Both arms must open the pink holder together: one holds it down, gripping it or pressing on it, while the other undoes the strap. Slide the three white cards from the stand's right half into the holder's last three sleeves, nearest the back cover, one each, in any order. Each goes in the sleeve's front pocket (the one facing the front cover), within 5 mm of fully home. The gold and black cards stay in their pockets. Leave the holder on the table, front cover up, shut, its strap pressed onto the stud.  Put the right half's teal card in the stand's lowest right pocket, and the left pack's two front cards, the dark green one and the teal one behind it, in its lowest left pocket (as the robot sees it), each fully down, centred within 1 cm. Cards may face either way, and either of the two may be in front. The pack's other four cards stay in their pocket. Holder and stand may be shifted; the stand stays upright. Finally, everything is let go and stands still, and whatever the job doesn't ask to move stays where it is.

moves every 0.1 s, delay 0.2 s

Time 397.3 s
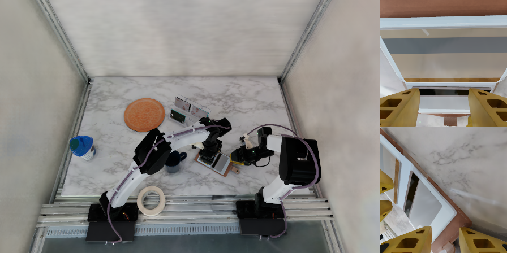C559 R554737347433574502574567499023 L531735349520597487555500583033

R502502500 L509497503517525497500
R501502500 L510498501518526497500
R501502500 L511498502518527497500
R501502500 L511497504519527497500
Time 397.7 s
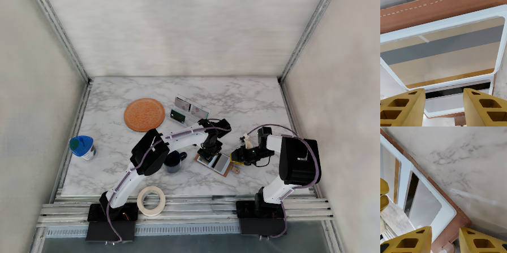C559 R554737347433574502574567499023 L531734349520598494571490570032

R502502500 L512497505519527496500
R502502500 L512496505519527496500
R501502500 L513496505519527496500
R501502500 L515495506520527496500
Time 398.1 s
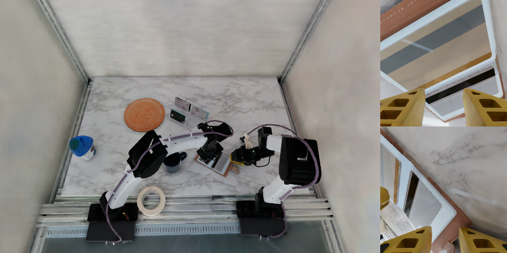C559 R554737347433574502574567499023 L531734349520598500584483552032

R502502500 L515496506520527496500
R502502500 L515497506520526495500
R501502500 L515497506520526495500
R501502500 L516497506520526495500
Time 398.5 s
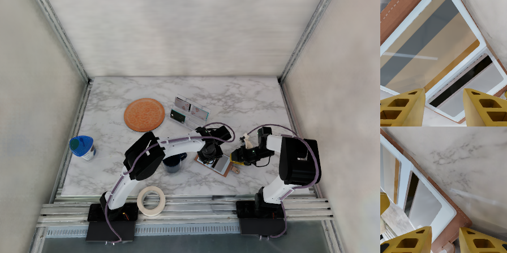C559 R554737347433574502574567499023 L531734349523597509594475524032

R502502500 L518496507520527494500
R501502500 L519495506520527494500
R501502500 L518496506520527494500
R501502500 L518497506521527494500
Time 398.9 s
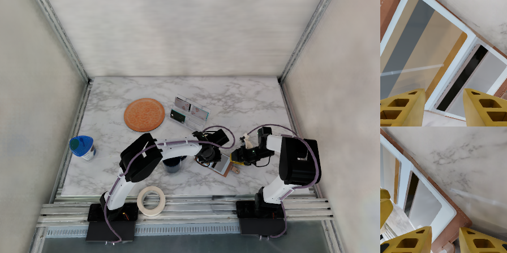C559 R554737347433574502574567499023 L532734349529595514596472497032

R501502500 L518497506521527494500
R501502500 L518498506521526495500
R502502500 L518499506520526495500
R502502500 L517499505520526495500
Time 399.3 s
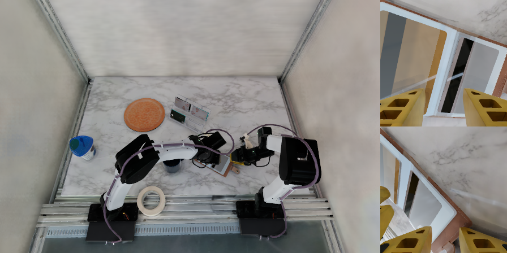C559 R554737347433574502574567499023 L533734349535592519592471473032

R501502500 L516499504516519496500
R501502500 L514499504511513496500
R502502500 L513499503508507497500
R501502500 L513499503506505496500
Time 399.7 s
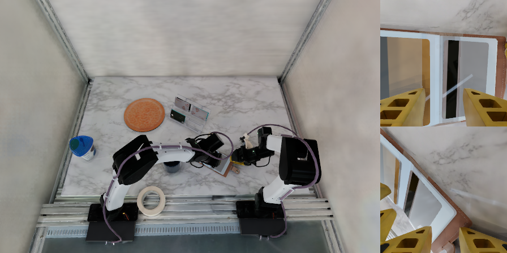C559 R554737347433574502574567499023 L535734350541588523583474450032

R501502500 L512499503505503496500
R502502500 L512499503504502496500
R502502500 L511499502504502497500
R502502500 L509500501503501498500
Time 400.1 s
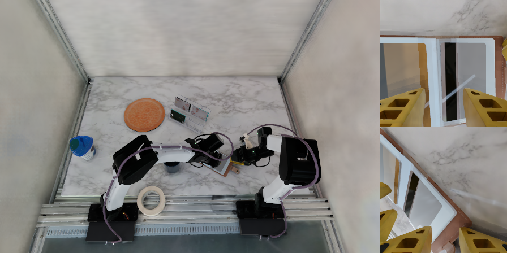C559 R554737347433574502574567499023 L536733350543587524581475447032

R501502500 L506502501
R501502500 L502504501
R502502500 L500505502
R502502500 L499506501
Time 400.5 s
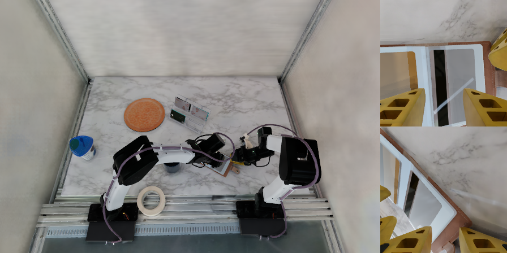C559 R554737347433574502574567499023 L538732350546585525579474444032

R501502500 L499506501
R501502500 L499506500
R502502500 L499505500
R501502500
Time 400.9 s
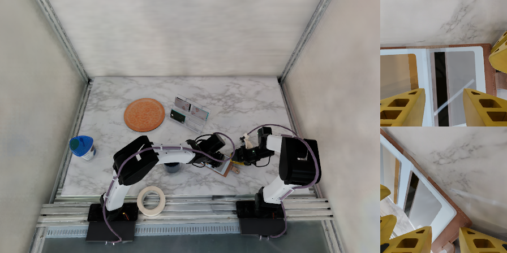C559 R554737347433574502574567499023 L538733350545585526579475445032

R501502500
R501502500
R502502500
R502502500 L501502500
R502502500 L502506499
R501502500 L502508499
R501502500 L503508500
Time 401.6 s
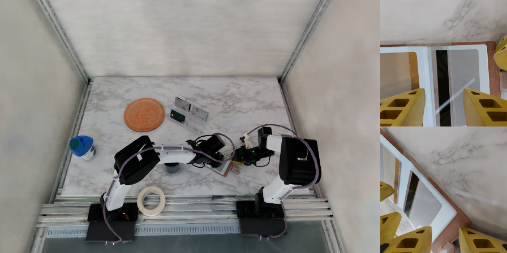C559 R554737347433574502574567499023 L538734350545586526580475445032

R502502500 L502507499
R501502500 L500507498
R501502500 L500507497
R501502500 L501507496
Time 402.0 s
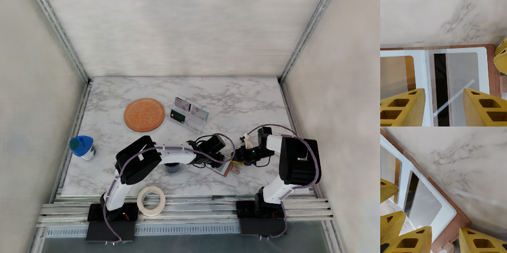C559 R554737347433574502574567499023 L539734351546585526579474444032

R502502500 L502507495
R502502500 L504506494
R501502500 L504506493
R501502500 L505505493
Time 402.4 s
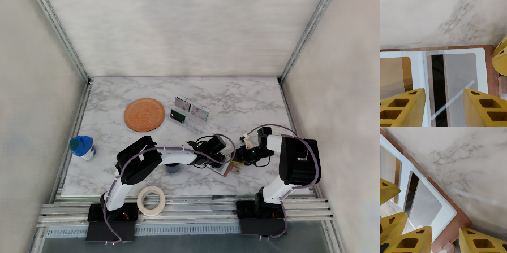C559 R554737347433574502574567499023 L540735350546585527579475444032

R501502500 L504505493
R502502500 L504504494
R501502500 L502503495
R501502500 L501503496
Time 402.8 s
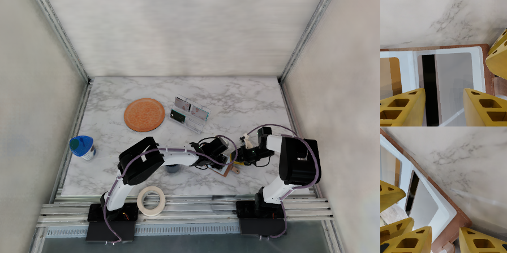C559 R554737347433574502574567499023 L542735349546585527579475444032

R502502500 L500503495497499501500
R502502500 L500503495497499501500
R501502500 L500503495
R501502500 L500503495
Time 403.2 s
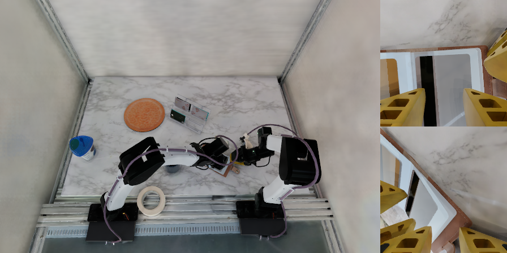C559 R554737347433574502574567499023 L542735349546585527579475444032

R502502500 L499503495
R502502500 L499503495
R501502500 L498503496
R501502500 L498503496
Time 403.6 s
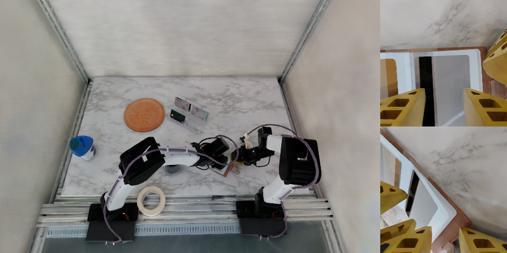C559 R554737347433574502574567499023 L543735349546585527580474445032

R502502500 L498503497
R502502500 L498503497
R501502500 L498503497
R502502500 L498503498
R502502500 L498503498
R501502500 L498503498
R501502500 L498503499
R502502500 L498502499
R502502500 L498502499
R501502500 L498502499
R501502500 L499502499
R502502500
R502502500
R502502500
R501502500
R501502500 L497502501499500502500
R502502500 L494502503499499503500
R502502500 L492502504499499504500
R502502500 L490503505498499505500
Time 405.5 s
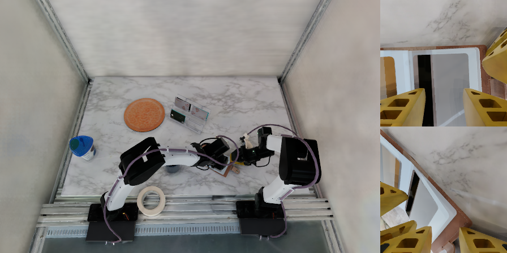C559 R554737347433574502574567499023 L543735349545585526580475446032

R501502500 L489503507499499504500
R501502500 L489504508499499503500
R502502500 L490503506
R502502500 L491503505
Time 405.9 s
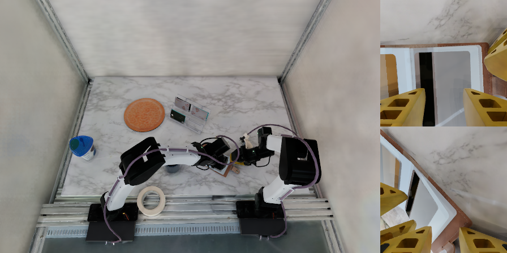C559 R554737347433574502574567499023 L542736348544586526580476446032

R502502500 L491503505
R502502500 L491503505
R501502500 L491503506
R501502500 L491503505
R502502500 L491503505
R502502500 L491503504
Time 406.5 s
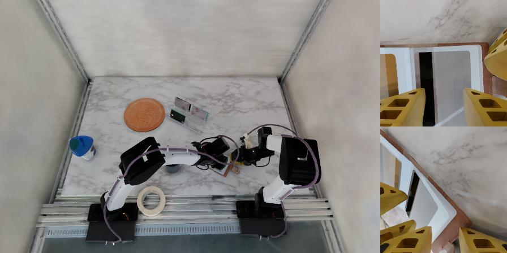C559 R554737347433574502574567499023 L542736348544586525580475446032

R502502500 L491503505500499503500
R501502500 L494497503500499503500
R501502500 L497491501500499503500
R502502500 L495490503503496506500
R502502500 L495489505506494508500
R501502500 L500490506507494506500
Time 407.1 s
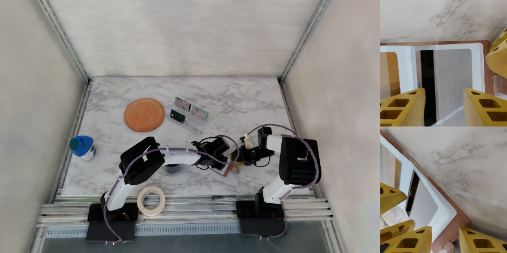C559 R554737347433574502574567499023 L541736348542588523581476446032

R502502500 L504491507508495503500
R502502500 L506491508507496500500
R502502500 L507490508506496498500
R502502500 L508489509506496497500
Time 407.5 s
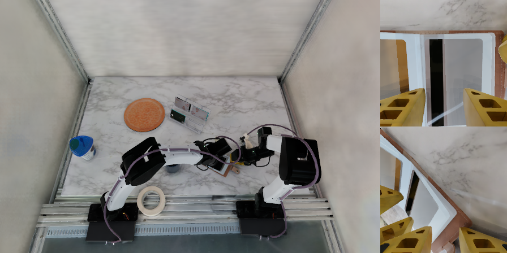C559 R554737347433574502574567499023 L539736347534591525583484447032

R501502500 L508489509506497497500
R502502500 L508489509506497497500
R502502500 L508489509505497497500
R502502500 L507489508505497497500
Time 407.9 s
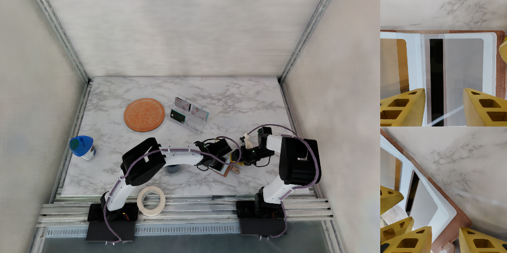C559 R554737347433574502574567499023 L539736347533591526584484448032

R501502500 L507490508504498497500
R501502500 L507490506503499497500
R502502500 L507491504502500496500
R502502500 L506494502501500497500
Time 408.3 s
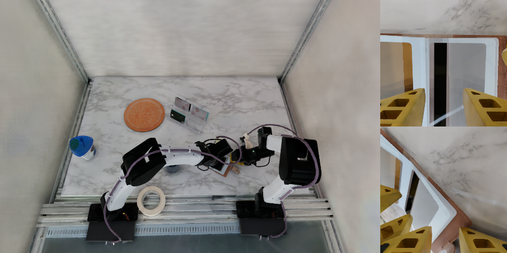C559 R554737347433574502574567499023 L539735349532590529585486449032

R501502500 L505495501
R501502500 L505496501
R502502500 L505496501
R502502500 L504496500
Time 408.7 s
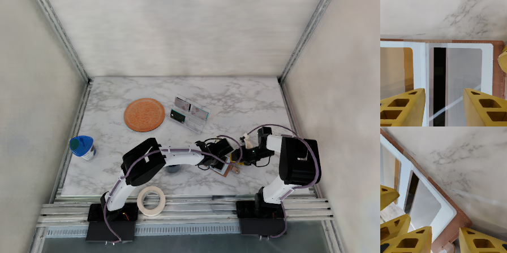C559 R554737347433574502574567499023 L539735349532590530585486449032

R502502500 L504496500
R502502500 L503497500
R501502500 L502497500
R502502500 L502498499
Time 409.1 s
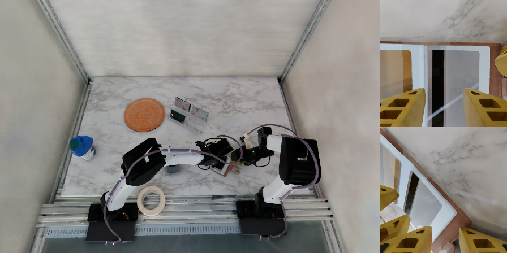C559 R554737347433574502574567499023 L540735349533589530585486449032

R502502500 L501498499
R502502500 L501498499
R501502500
R502502500
R502502500 L500499500500500499512
R502502500 L500499500500500499512
R502502500 L501501499500500500507
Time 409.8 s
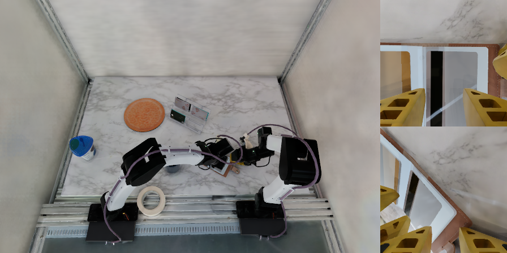C559 R554737347433574502574567499023 L540734349534589531585485449037

R501502500 L500503499
R501502500 L500506498
R502502500 L500508499
R502502500 L500510499
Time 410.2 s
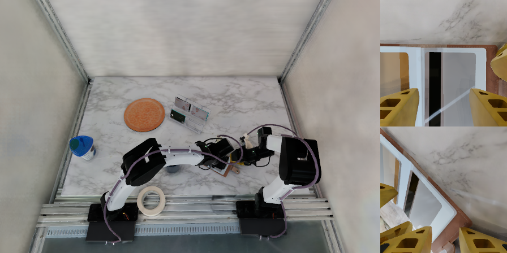C559 R554737347433574502574567499023 L541734349534589531585485449044

R502502500 L499512500
R501502500 L497513499
R502502500 L496514499
R502502500 L495514499
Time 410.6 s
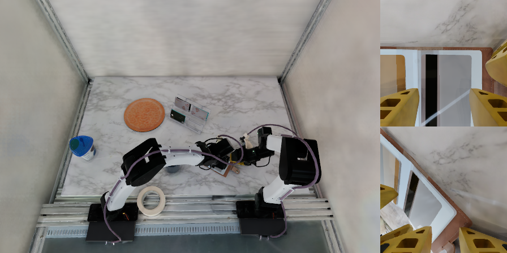C559 R554737347433574502574567499023 L542734349536588531585484449044

R502502500 L495514498
R502502500 L494515498499500503500
R501502500 L494515498499500503500
R502502500 L494515498499500503500
R502502500 L493514498499500503500
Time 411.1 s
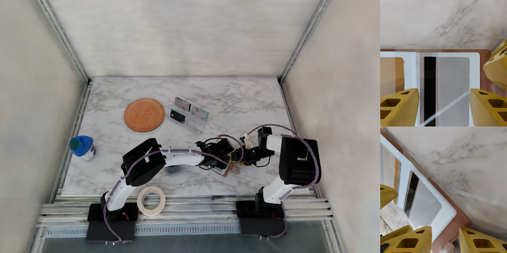C559 R554737347433574502574567499023 L542733350537587532584483449044

R501502500 L493514498499500503500
R501502500 L494511498499500503500
R501502500 L496505498
R501502500 L495504498
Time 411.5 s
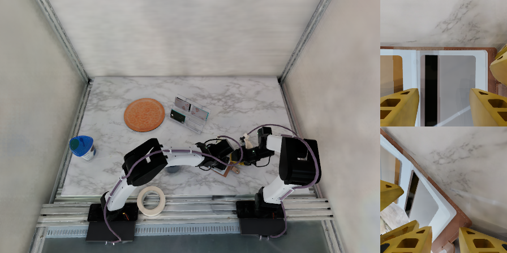C559 R555737347433574502574567499023 L542736349536588532585484449044

R501502500 L495504499
R501502500 L495504499
R501502500 L496504499
R501502500 L496504498
R501502500 L495504499
R501502500 L496504499
R502502500 L496504499
R501502500 L496503499
R501502500 L496503499
R501502500 L496503499
R501502500 L496503499
R501502500 L497503499
R501502500 L497503499
R501502500 L498499499
R501502500 L498495499
R501502500 L497494499500500502500
R501502500 L496494500500499503500
R501502500 L494495500501499504500
R501502500 L493495501501498504500
R502502500 L494497501501498504500
R501502500 L494499501500499504500
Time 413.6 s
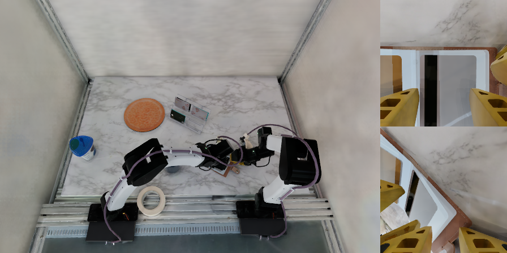C559 R555737347433574502574567499023 L542736349536588532585484449044

R501502500 L494500501500499504500
R501502500 L494502501500499504500
R501502500 L495502500500499504500
R502502500 L494502501500499504500
R501502500 L494501501500499504500
R501502500 L494502501500499504500
R502502500 L495502500500499504500
R501502500 L494502501500499504500
R501502500 L495501501500499504500
R501502500 L495502501500499504500
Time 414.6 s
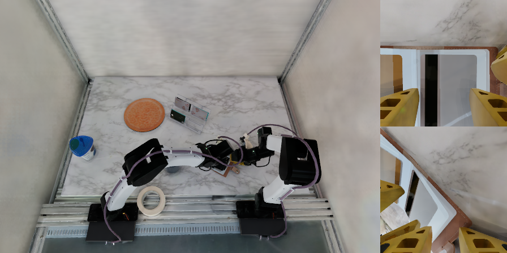C559 R555737347433574502574567499023 L542736349535588532585485449044

R501502500 L495501500500498504500
R501502500 L495502500501498505500
R501502500 L495502500501497506500
R501502500 L495502501502496507500
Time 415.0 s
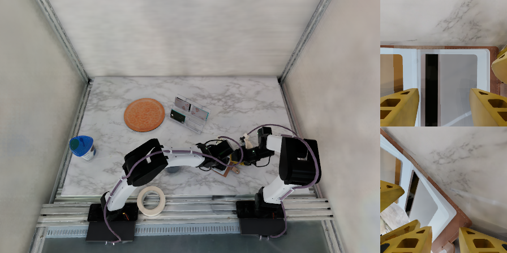C559 R555737347433574502574567499023 L542736349535588533585485449044

R501502500 L496501501502496507500
R501502500 L496501501502496507500
R501502500 L496500500501497505500
R501502500 L496500500500497503500
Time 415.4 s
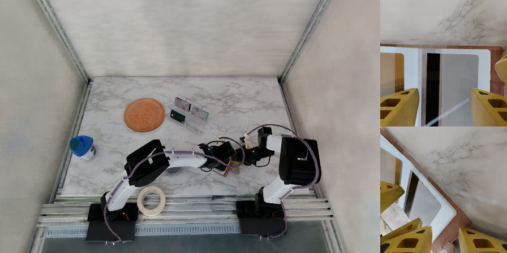C559 R554737347433574502574567499023 L541736349530589535586490451044

R502502500 L497500501500498503500
R502502500 L497500501
R501502500 L497500500
R501502500 L497500501
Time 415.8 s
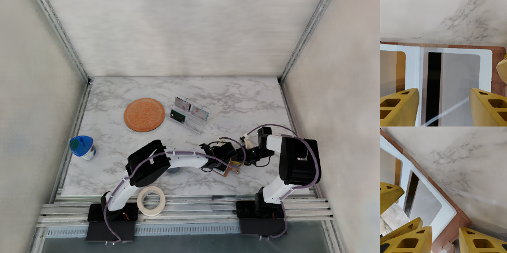C559 R554737347433574502574567499023 L541737349527589536588492453044

R502502500 L498500501
R502502500
R501502500
R501502500
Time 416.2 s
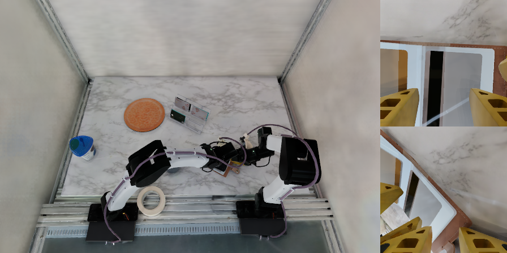C559 R554737347433574502574567499023 L541736349526590536588494453044

R502502500
R502502500 L502500499500501498500
R501502500 L503499498500502497500
R501502500 L505499497500502496500
R502502500 L506499496500502496500
R502502500 L507499495500502495500
R501502500 L508499495500502495500
R501502500 L510499494500502495500
R502502500 L511499494500502495500
R502502500 L512499493500502495500
R501502500 L514499492500502495500
R501502500 L514499492499502495500
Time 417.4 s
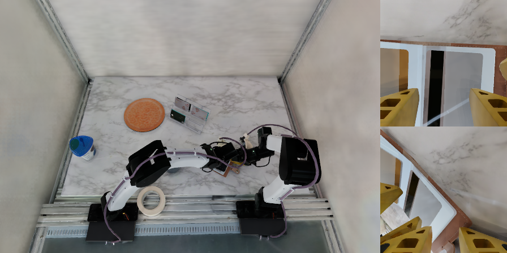C559 R554737347433574502574567499023 L541736349525590537588494453044

R501502500 L514499492499502495500
R502502500 L514499492498503495500
R502502500 L514499492498503495500
R501502500 L514499492498503495500
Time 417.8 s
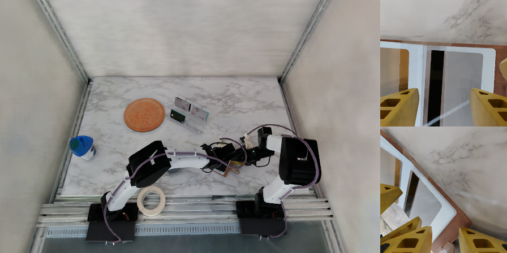C559 R554737347433574502574567499023 L541736349525589538588495453044

R501502500 L514499492498503494500
R501502500 L514499492498503494500
R501502500 L514499492498503494500
R502502500 L514499492498503494500
R502502500 L514498492497504493500
R502502500 L514498492497504493500
R501502500 L515497492497504492500
R501502500 L515497492496505491500
R502502500 L515497492496505491500
R502502500 L515497492496505491500
R502502500 L514496493497505491500
R501502500 L514497493497505491500
R502502500 L514497493496505491500
R502502500 L513497492496505492500
R502502500 L514497492496505492500
R501502500 L514497491496505491500
R501502500 L515496492497505491500
R502502500 L513497492497505492495
R502502500 L511498493497505493495
R501502500 L510498494497504495495
R501502500 L509499494497504496495
R502502500 L508499494497504496495
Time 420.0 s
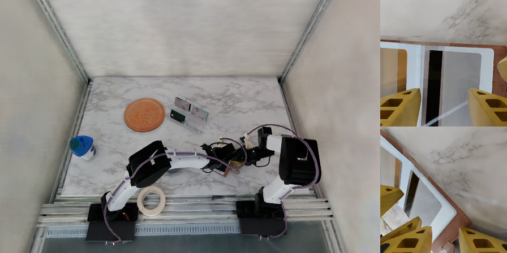C559 R554737347433574502574567499023 L541736349525589537588495453040

R502502500 L507499495497503497495
R501502500 L506500494498503497495
R502502500 L506500494498503498495
R502502500 L506500495498503498495
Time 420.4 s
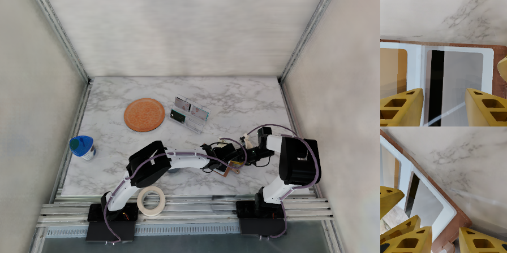C559 R554737347433574502574567499023 L541736349525589537588495453035

R502502500 L506500495497503498500
R502502500 L507500494497504497500
R501502500 L508500494497504497500
R501502500 L508500494497504497500
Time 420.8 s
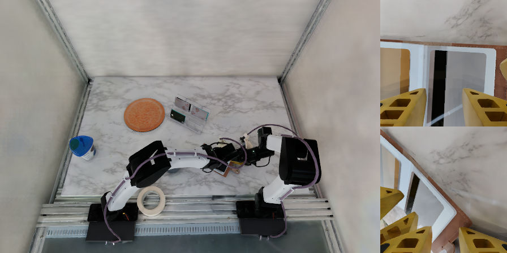C559 R554737347433574502574567499023 L540736349524589538588496453030

R502502500 L508500494497503497500
R502502500 L507500495498503497500
R502502500 L507500495498503497500
R501502500 L507500495498503497500
R502502500 L507500496498503497500
R502502500 L507500495497504495495
R501502500 L507499495496505493495
R502502500 L507500495495505492495
R502502500 L506500494495505492495
